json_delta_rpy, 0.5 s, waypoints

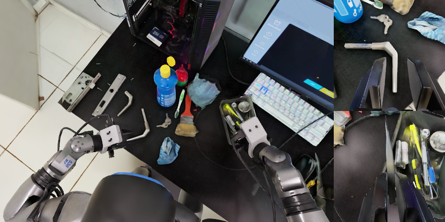R 259 -215 82, 48 41 -78, 64 -77 -1, 8. L 190 116 68, 38 -71 -59, -89 -46 -2, 24. Camera 122 -30 753, 25 7 -97, 19 -98 -2

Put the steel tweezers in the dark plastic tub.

{"right": {"position": {"x": 20.1, "y": -7.9, "z": -35.2}, "rotation": {"roll": -1.6, "pitch": 3.6, "yaw": -11.8}, "grip": 0.00}, "left": {"position": {"x": 0.2, "y": 0.0, "z": -0.1}, "rotation": {"roll": 0.0, "pitch": -0.2, "yaw": 0.0}, "grip": 0.30}}
